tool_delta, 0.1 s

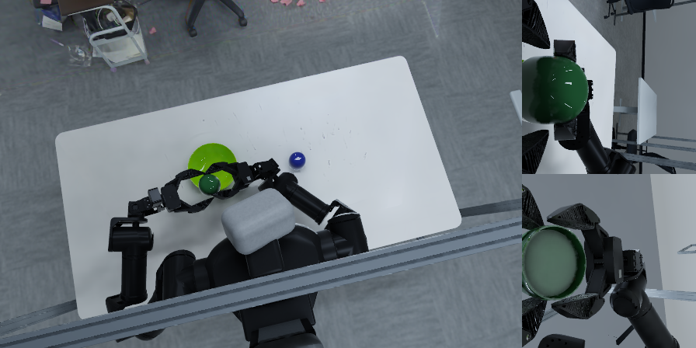R -180 1170 195, -79 -53 -33, 39 -1 -92, 70. L -178 1191 197, 89 26 37, 38 2 -92, 86. Camera 1477, 0 98 19, 100 0 0

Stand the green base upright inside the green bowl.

R500500500500500500475 L491500502501525497499
